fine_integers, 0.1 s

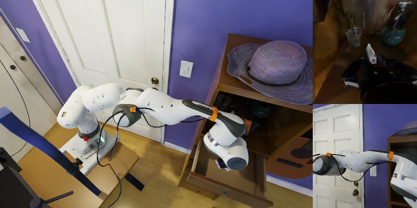R 706 452 -352, -18 89 -41, 97 22 4, 50. Camera 651 -211 404, -37 53 -76, 82 57 0
70605,45160,-35196,-12986,-16703,-8869,4973

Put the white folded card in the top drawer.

70405,46498,-35437,-13149,-16626,-9179,5014
